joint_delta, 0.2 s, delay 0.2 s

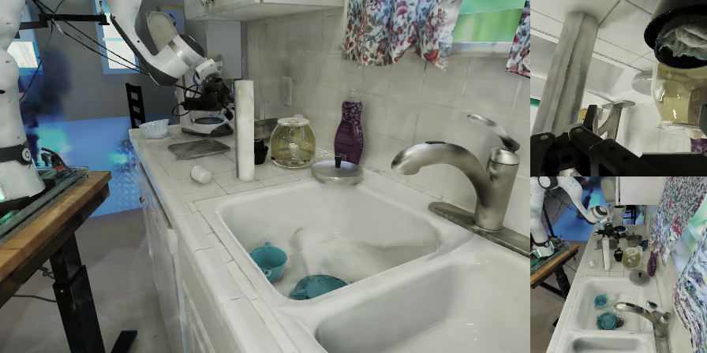R joints 51 24 -21 -115 -67 130 116, 621 196 149, 59 -57 -57, 59 79 -17, 88. Camera 675 -878 367, 2 93 -36, 100 -2 0

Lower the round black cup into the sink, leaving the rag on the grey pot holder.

R518579500581500457573500
